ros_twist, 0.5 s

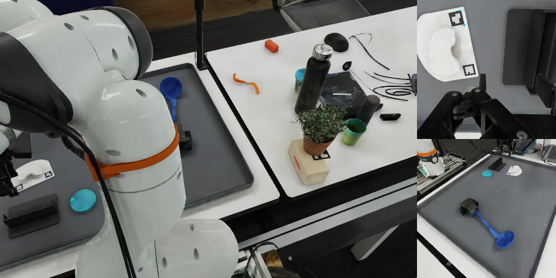R 423 324 98, 0 2 -100, -100 -3 0, 61. Camera -207 -11 869, 60 -22 -77, -34 -94 0

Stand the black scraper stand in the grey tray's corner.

twist: {linear: {x: -0.039, y: -0.001, z: -0.009}, angular: {x: 0.00, y: 0.00, z: 0.00}}
gripper: {position: 0.062}
